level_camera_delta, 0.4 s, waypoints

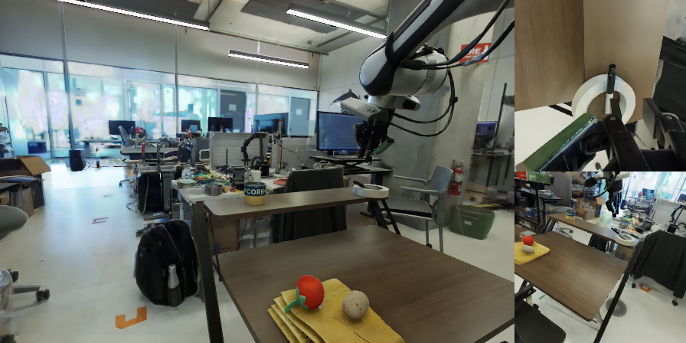R 344 76 793, -3 92 39, -43 -37 83, 28. Camera 341, 1 17 99, 100 -3 0

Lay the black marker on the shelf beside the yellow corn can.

R498594526502505500499
